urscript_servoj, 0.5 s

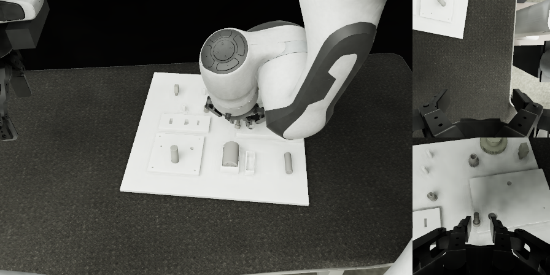R joints 18 17 -3 -137 -83 164 69, 511 -103 63, 45 -17 -88, -35 -94 1, 28. L joints 1 -40 1 -154 0 111 46, 323 255 296, -4 -1 -100, -100 -1 4, 85. Camera -124 14 706, 67 -4 -74, -8 -100 -1
servoj([0.3097, 0.3004, -0.0535, -2.3940, -1.4448, 2.8671, 1.2123]) # right
rq_move(170) # right
servoj([0.0122, -0.6959, 0.0128, -2.6827, -0.0067, 1.9447, 0.8014]) # left
rq_move(0) # left

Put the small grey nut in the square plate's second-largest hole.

servoj([0.3126, 0.3363, -0.0555, -2.3604, -1.4510, 2.8718, 1.2186]) # right
rq_move(171) # right
